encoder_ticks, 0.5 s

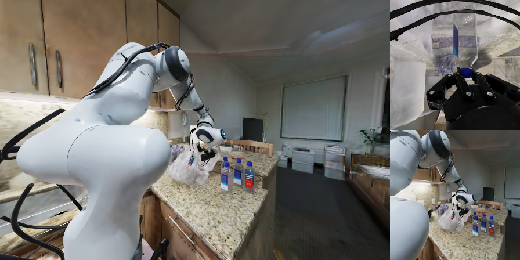R joints 30 27 -22 -114 90 116 -131, 611 284 189, 14 86 -49, -99 17 2, 31. Camera -61 -263 422, 80 59 -6, 60 -80 -1
2389,2359,1794,752,3072,3367,556,31

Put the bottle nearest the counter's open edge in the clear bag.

2385,2400,1799,786,3087,3370,541,61
